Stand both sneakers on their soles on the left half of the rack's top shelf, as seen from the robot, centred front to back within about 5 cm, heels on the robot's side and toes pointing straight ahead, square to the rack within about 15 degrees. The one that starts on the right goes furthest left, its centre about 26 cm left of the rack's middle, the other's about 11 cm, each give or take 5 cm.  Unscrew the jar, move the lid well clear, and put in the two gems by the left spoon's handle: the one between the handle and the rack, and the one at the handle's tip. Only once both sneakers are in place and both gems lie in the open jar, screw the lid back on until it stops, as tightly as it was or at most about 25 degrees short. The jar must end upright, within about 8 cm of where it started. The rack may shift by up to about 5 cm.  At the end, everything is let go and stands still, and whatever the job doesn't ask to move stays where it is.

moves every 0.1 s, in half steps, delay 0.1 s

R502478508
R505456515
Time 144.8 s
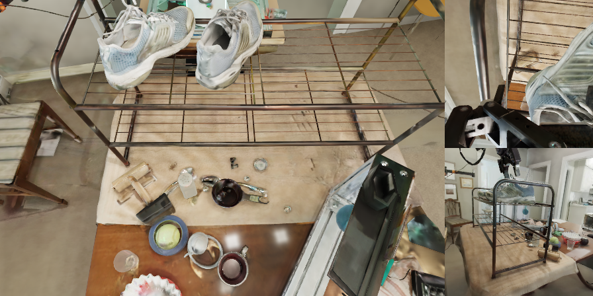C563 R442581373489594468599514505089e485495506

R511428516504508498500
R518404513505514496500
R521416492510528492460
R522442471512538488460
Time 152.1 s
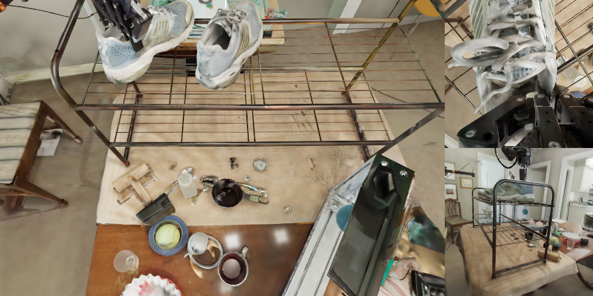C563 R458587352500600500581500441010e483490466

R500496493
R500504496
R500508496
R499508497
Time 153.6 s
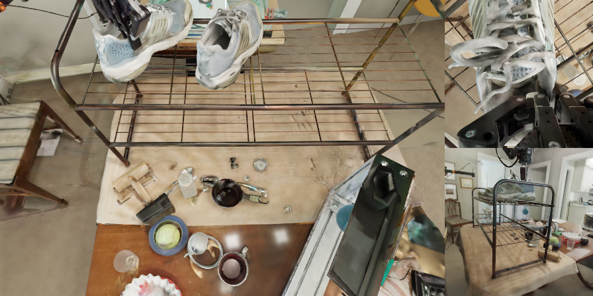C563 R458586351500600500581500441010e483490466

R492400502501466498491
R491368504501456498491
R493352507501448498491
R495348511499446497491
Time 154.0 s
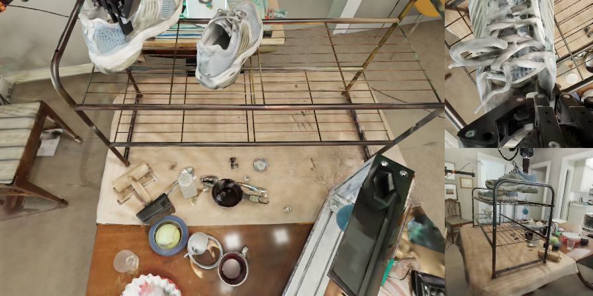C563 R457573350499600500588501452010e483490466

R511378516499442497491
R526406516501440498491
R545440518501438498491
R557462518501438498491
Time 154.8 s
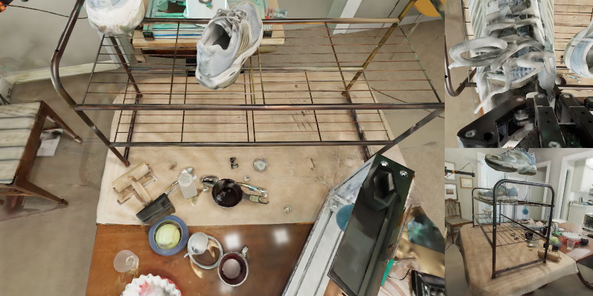C563 R468551352499600500600501506010e484490471

R573498533501438498491
R575500534499438497491
R574500536499438497491
R574502536499440497491
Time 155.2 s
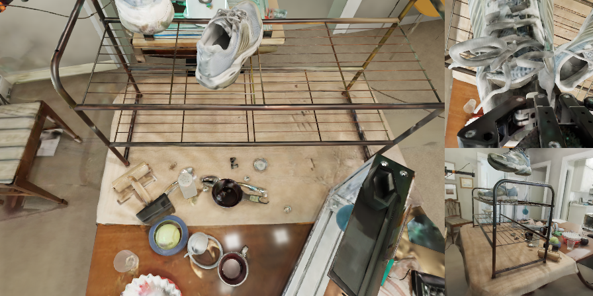C563 R479551354499600501594501534010e485490473

R574502536499440497491
R574502536499438497491
R574502536499438497491
R575502534500438496491
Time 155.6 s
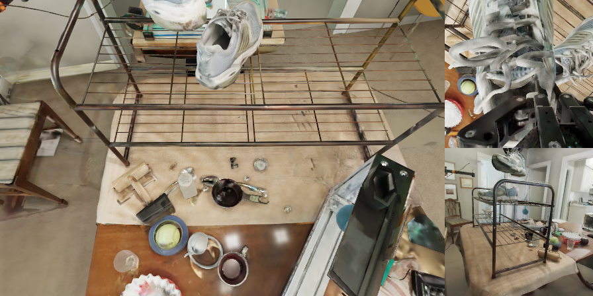C563 R490551356498600501581501559009e486490475

R575500534500438496491
R575500534500438496491
R575500534500440496491
R575500534499440495491
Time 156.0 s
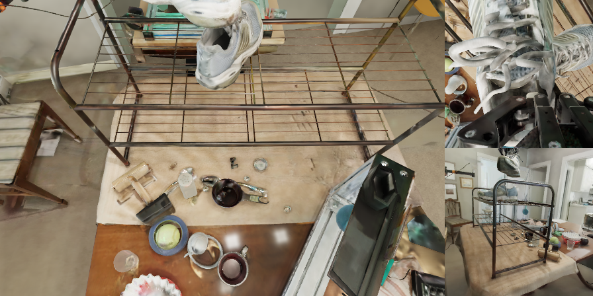C563 R501551359498600501560501580009e486490477

R575500534499440495491
R576500533500438493491
R576502533500438493491
R577502531501438494491
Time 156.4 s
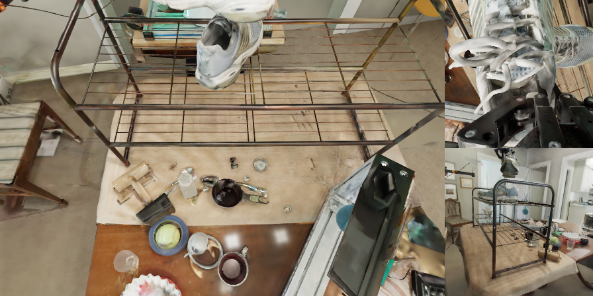C563 R512550361497600500535501594009e487490477

R577502531501440494491
R577500531501440494491
R577500528501440494491
R578500526501438494491
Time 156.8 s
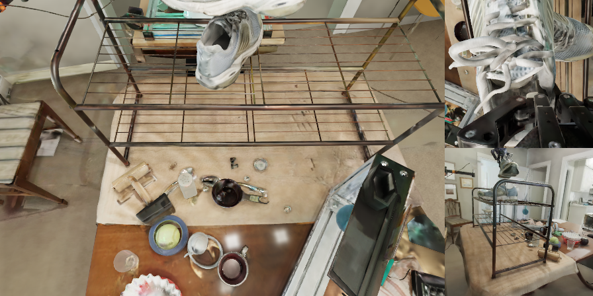C563 R523550364497600500507500600009e487490478

R577500524501438494491
R578500522502438492491
R580500518502440492491
R580500514502440492491
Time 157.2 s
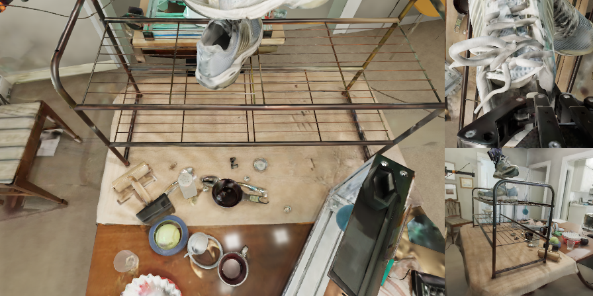C563 R533550368497600500479500598009e488490478

R583498511501440494491
R584496509501438494491
R586496508501438494491
R586496508502438492491
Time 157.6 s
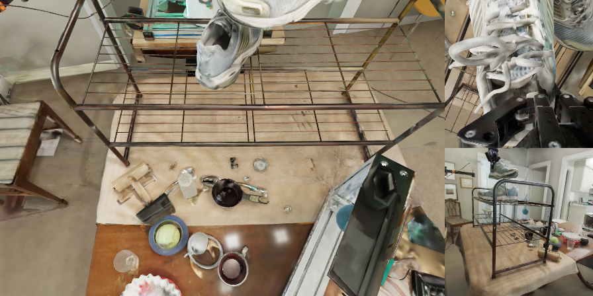C563 R544551371497600499452499588009e489490476

R585498507502440492491
R585502507504440493491
R582512508504440493491
R582520508504438493491
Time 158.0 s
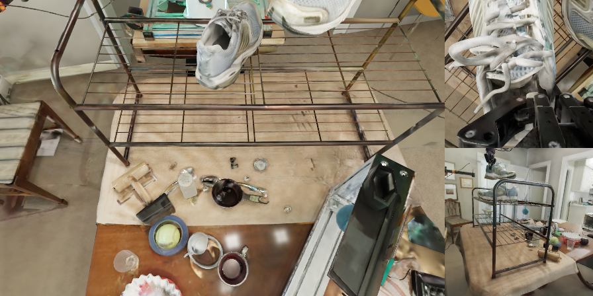C563 R555551373497600499429498571009e491490473

R577538507502438492491
R576552506502438492491
R567570506501444491491
R557584507501448494491
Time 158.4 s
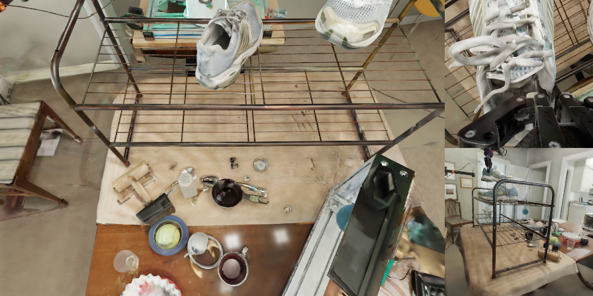C563 R565556375497600500412497547009e494490470

R545584507501454494491
R538588507500456493491
R535588507500456493491
R533584508500458493491
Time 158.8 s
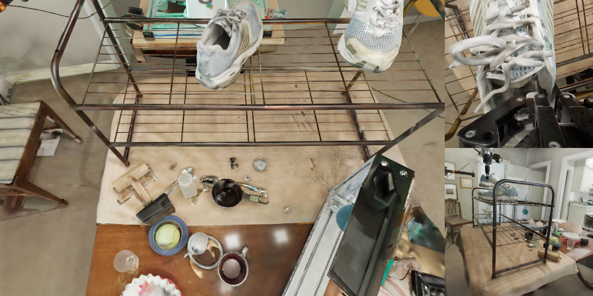C563 R572569376497600501404497527009e496491466

R529578511499464495491
R525568508499468495491
R522558506499474495491
R517546503499476495491
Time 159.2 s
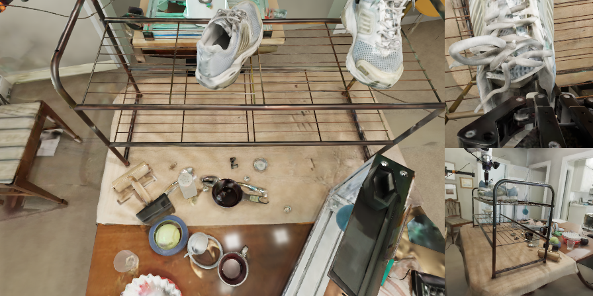C563 R576580377498600501401497511009e498491464

R512534503497482493491
R507528500496486495491
R504524500496490495491
R502524501498492496491
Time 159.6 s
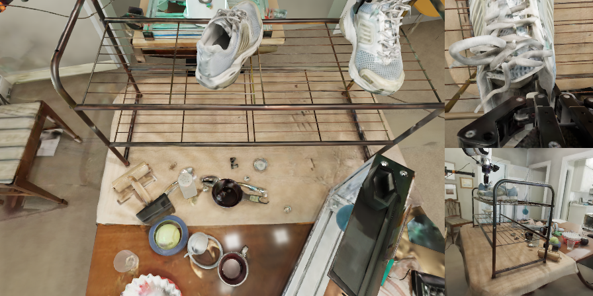C563 R578585377498600501400498505009e499492463

R502524501498492496491
R503524499498492496491
R503524499498494496491
R503518499498494496491
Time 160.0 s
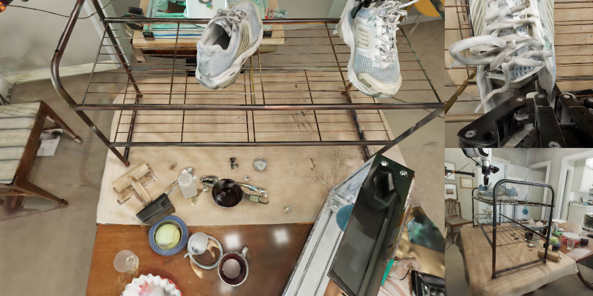C563 R578588377498600501400498503009e500492462

R503512499498494496491
R503506499496494495491
R502504501496494495491
R500504500496494495491
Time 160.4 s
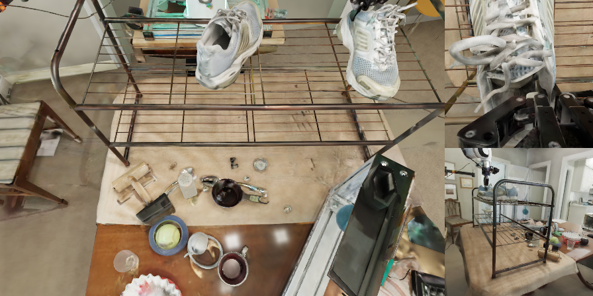C563 R578589377498600501400498503010e500492462

R499504502498496496491
R498502503
R498502503
R496500502
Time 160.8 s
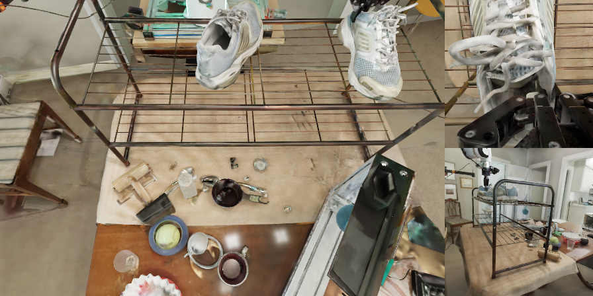C563 R578590377499600500400499502009e500492462

R496500502
R498500503
hold
hold
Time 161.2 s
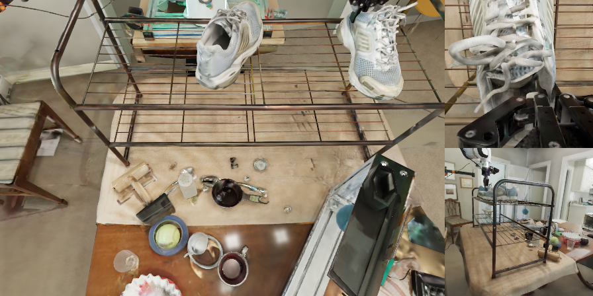C563 R578590377499600499400499501009e500492462

hold
R499498502501500498534
R499498502501500498534
R499498502501500498533
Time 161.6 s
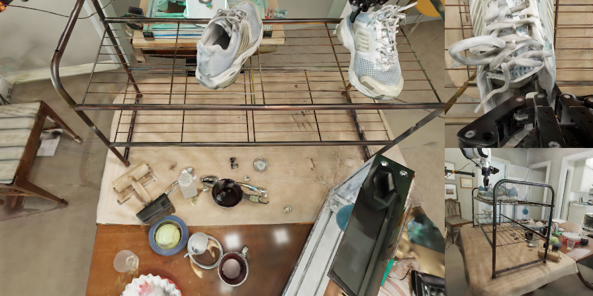C563 R578590377500600499400500501015e499492463

R499500502503500499523
R499504502502500501513
R499506502
R499506502
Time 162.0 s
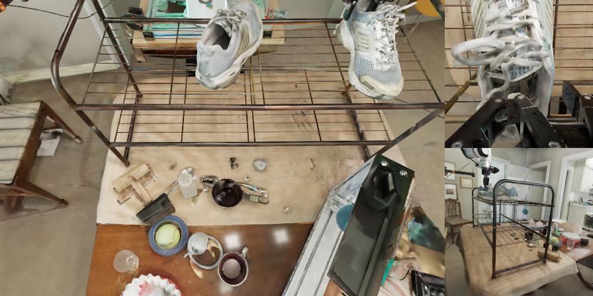C563 R578589377500600500400500501043e499492463

R500504500
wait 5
R501476498
R501452498
R493414496
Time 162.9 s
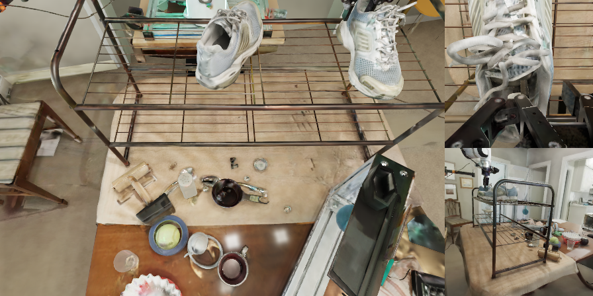C563 R578589378500600500400500501043e499492463

R485380493500502500500
R460388485498506499500
R436408478498510499500
R422434474501512498500
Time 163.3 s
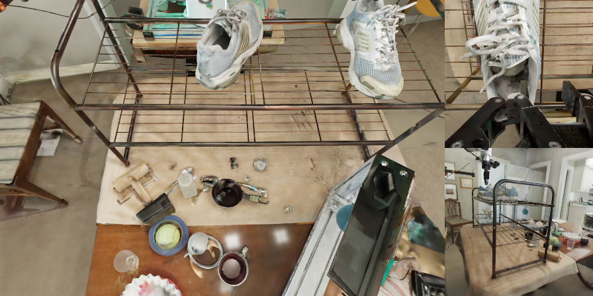C563 R575576376499600500400499502043e497491466

R413462470501512498500
R410480471501514498500
R409490473501514498500
R407496476501514498500
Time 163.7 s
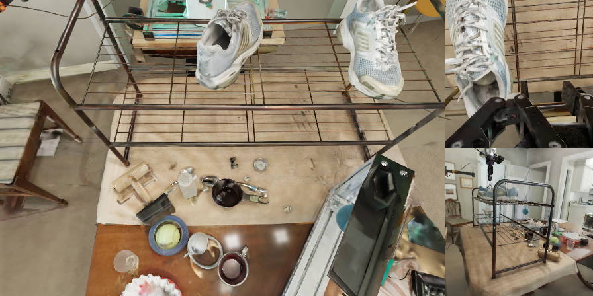C563 R563570370499600499400499509043e494490468

R403498478501514498500
R402496480501514498500
R402496480501514498500
R404496481499514497500
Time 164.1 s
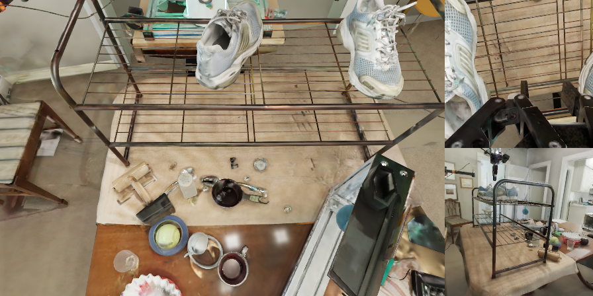C563 R549570365499600500401499516043e491490469

R404496481499514497500
R405496479498512499500
R403496478498512499500
R404496477498512499500
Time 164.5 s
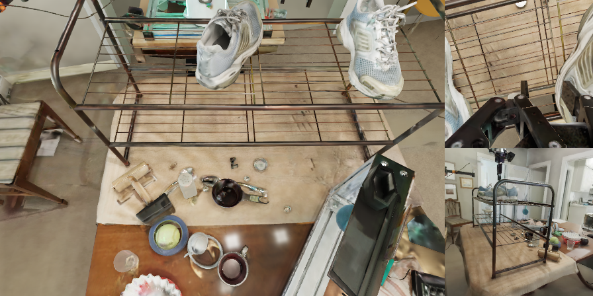C563 R535570360500600501403500523043e489490470

R402496476497514501500
R409496477499512502500
R418496480499512502500
R431496483498508503500
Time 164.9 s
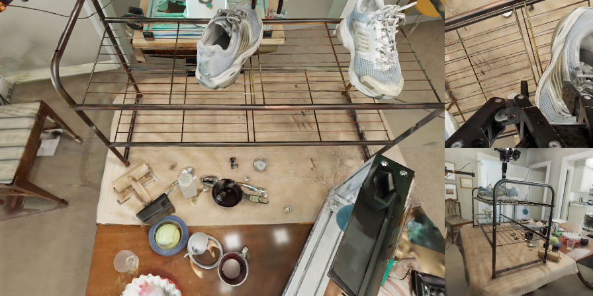C563 R521570356501600501405501530043e487490470

R443496486498506503500
R453496488498506503500
R461496488
R465496488
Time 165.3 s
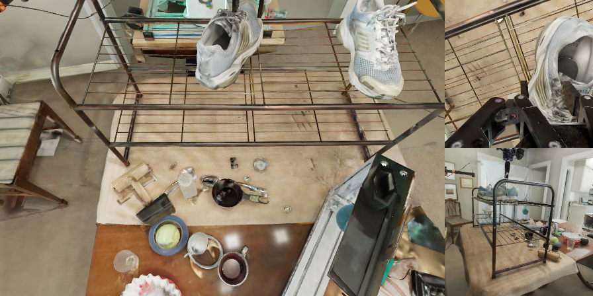C563 R513570354501600501406501534043e487490470

R470496488
R470494488498502503500
R472494488
R471494487498504503500
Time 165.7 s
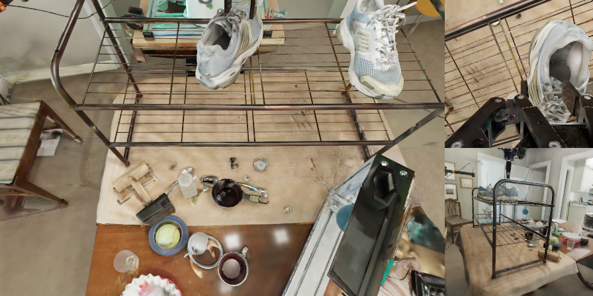C563 R510570353501600501406501535043e486490470

R475494487
R481494489
R486494489
R490494489
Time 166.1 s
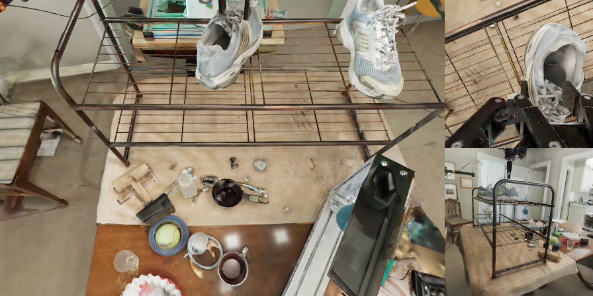C563 R508570353501600501407501537043e486490470

R490494489
R492496490
R495498492
R499500495
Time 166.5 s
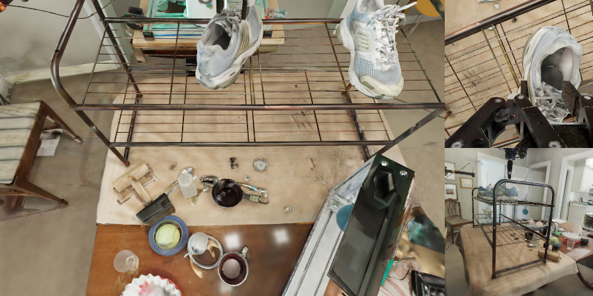C563 R507570352500600500407500536043e486490470

hold
hold
hold
hold
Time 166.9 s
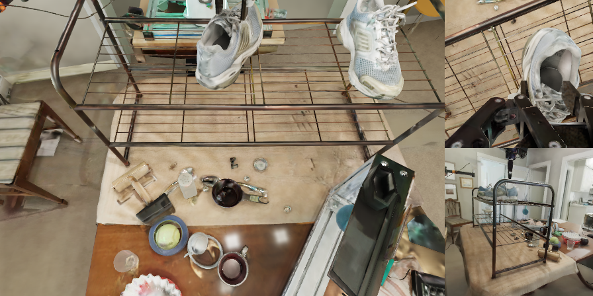C563 R506570352500600500407500536043e486490469

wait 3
R502520501
R500542500
R500568500
R499590502
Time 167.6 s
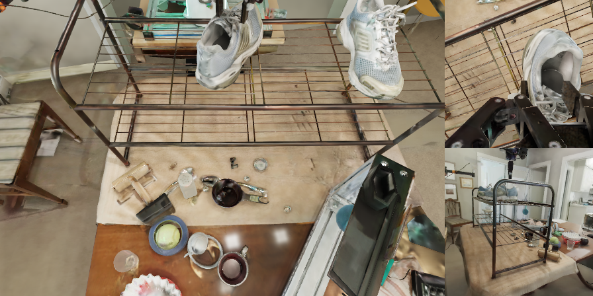C563 R507572351500600501407499536043e486490468

R500592504
R500584507
R499566509
R499552509
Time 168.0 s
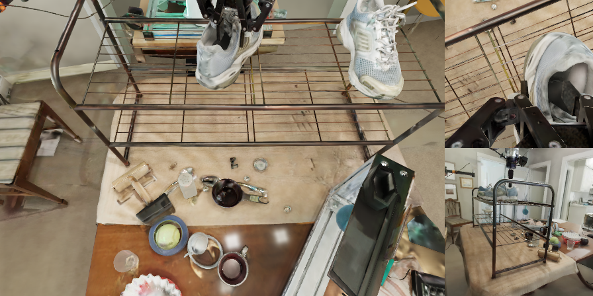C563 R507584351499600501407499536043e487490465

R499538509
R498528508
R498520508
R499516506
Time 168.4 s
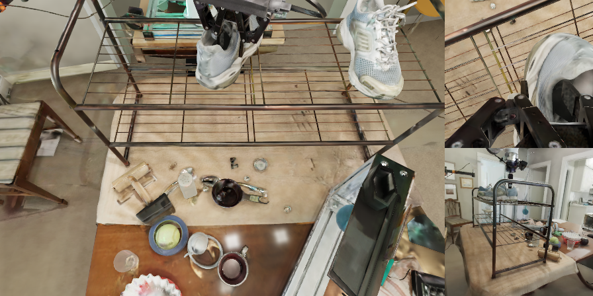C563 R507589351499600501407499536043e487491464

R500512507497500498460
R500510507497500498460
R500510507498500499460
R499508509498500499470
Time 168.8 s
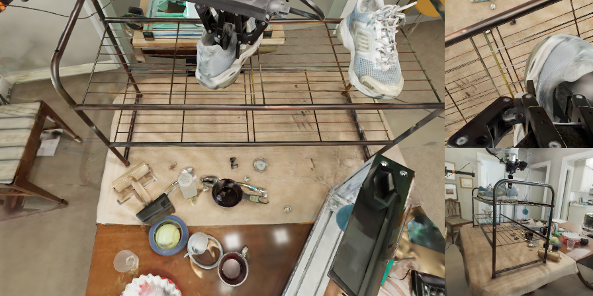C563 R507590351499600501407499536025e487491464

R500508507498500499480
R499506509498500499489
R498506508498500499493
R498506508498500499493
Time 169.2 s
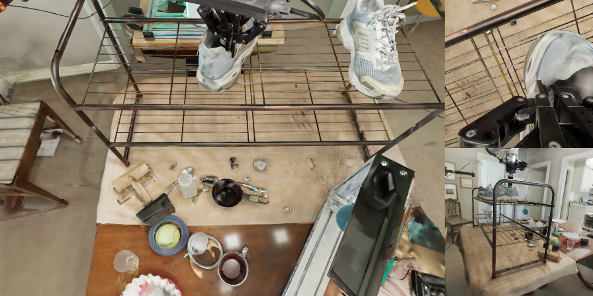C563 R507590350499600500407499536008e487490464

R498506508500500500493
R498506508
R498506508
R498506508
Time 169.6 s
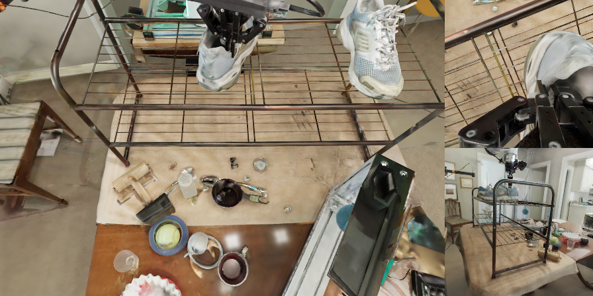C563 R507590351500600499407500536008e487490465

R498506508
R498494508
R498484508
R498472508
R498462508
R498462508
R500464504
R502464497
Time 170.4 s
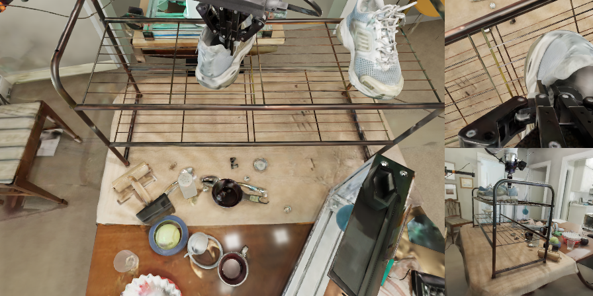C563 R506590352500600501407499537007e487490466

R503464495
R502464492
R502464492
R502466492
R502472492
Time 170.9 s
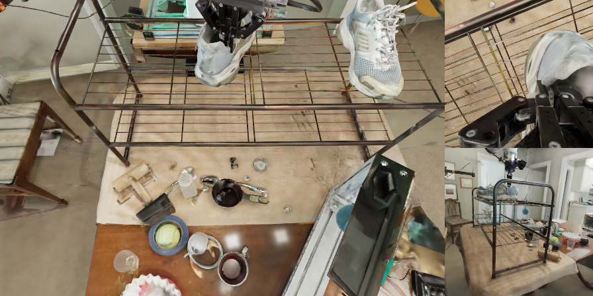C563 R506588353500600501407500537007e487490467

R502484492
R501496494
R500504496
R500506496
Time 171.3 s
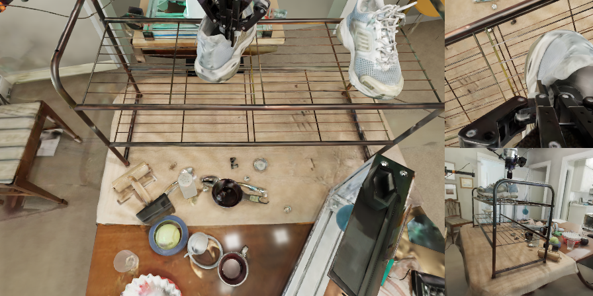C563 R506585352500600500407500536007e486490468

R500506496
R502506497
R502506497
R502504497
R500502496
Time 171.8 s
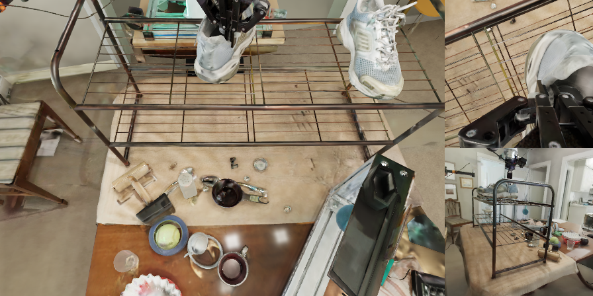C563 R506585352500600500407499536007e486490467

R500500496
hold
hold
hold
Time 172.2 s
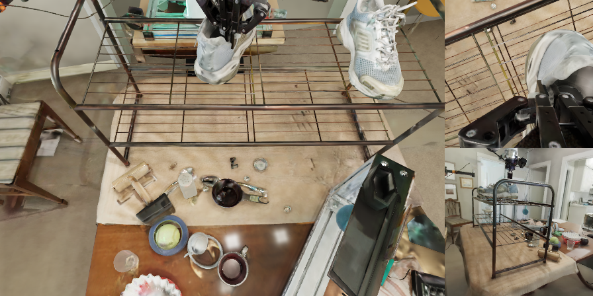C563 R507585352499600500407499536007e487490467

R497496501500510500493
R496494500500518500493
R492488502500532500493
R488484504500542500493
R484482507501550498493
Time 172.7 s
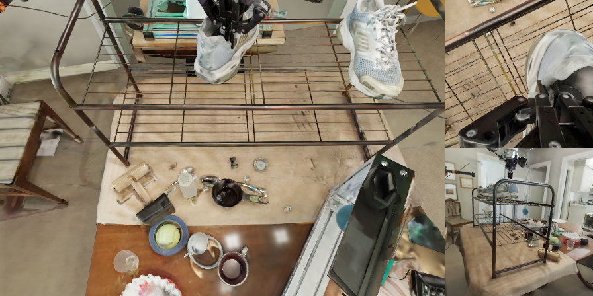C563 R506585351500600500410500544007e487490467

R483480508501554498493
R484480514501556498493
R488480516501558498493
R492482521500558500493
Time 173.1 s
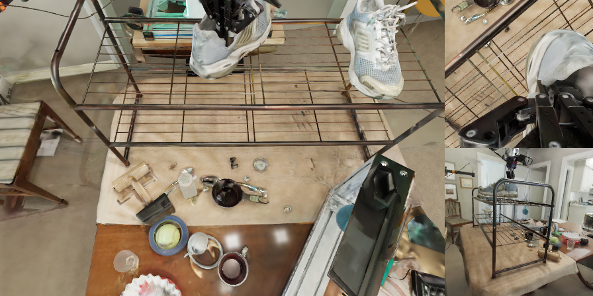C563 R504583351499600500424499566007e486490467

R493484524500558500493
R495488527498558499493
R494490529498558499493
R494494534498558499493
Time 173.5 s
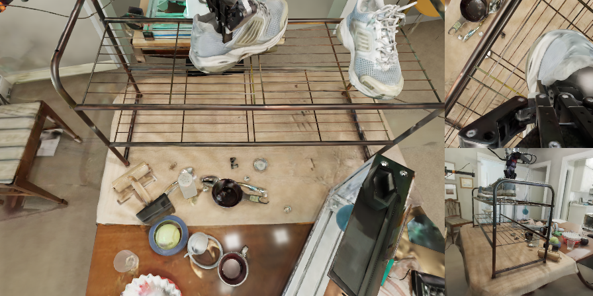C563 R504582351499600500446499584007e486490468

R493496538501558498493
R496498542501558498493
R497498543499556497493
R502498543498556499493
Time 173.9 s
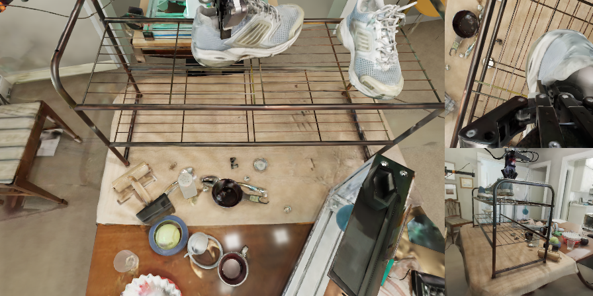C563 R503581353499600501471499596007e486490469

R502498546498558499493
R506498548497558498493
R506498548498558496493
R509498547498558496493
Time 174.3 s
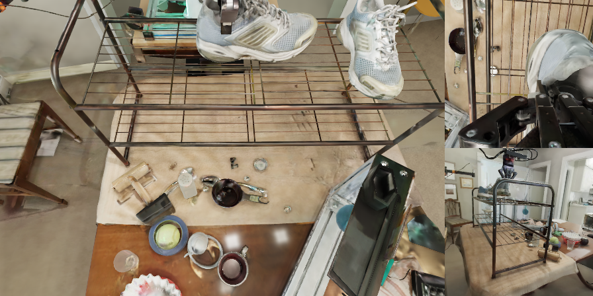C563 R504581357498600501498499600007e486490472

R511498547498558496493
R516500547498558496493
R519500549498558496493
R524500550498560496493
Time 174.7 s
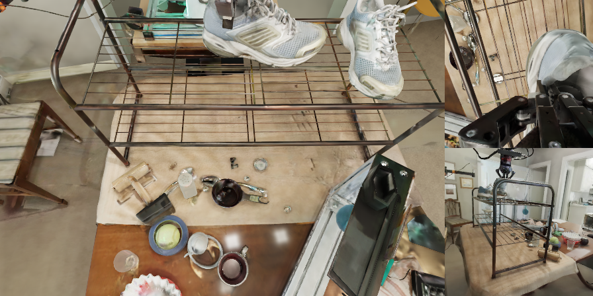C563 R506581361498600501525500597007e486490476

R526500549498560496493
R529500548499560495493
R532500548499558495493
R537502546499558495493
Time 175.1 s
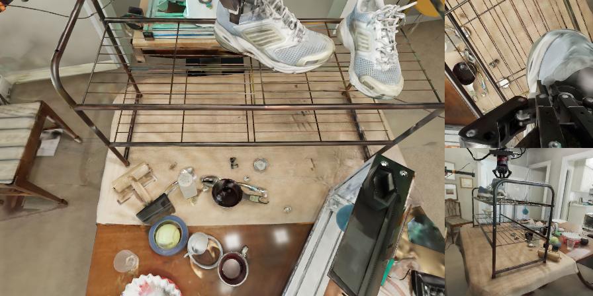C563 R510581365498600501551500586007e487490479

R540502546498558496494
R547504545498560496494
R551504543498560496494
R555506541498560496494
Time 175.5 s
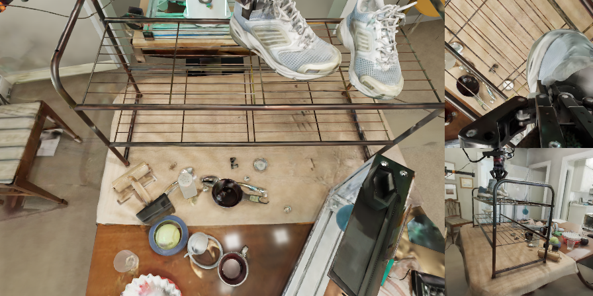C563 R517581369498600501573501569007e488490482

R554506538498560496494
R561508535498560496494
R566510531496560495494
R572514528496560495494
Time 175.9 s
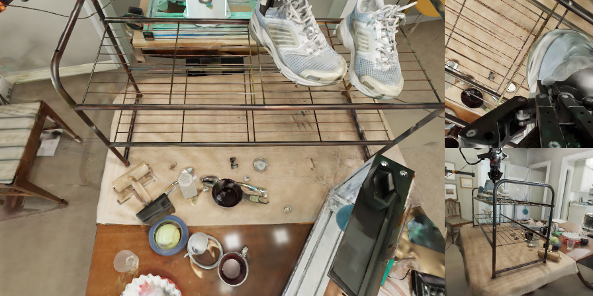C563 R527582373498600502589501546007e490490483

R571516522495556497494
R553514513495544497494
R544516508498538496494
R539518505499534495494
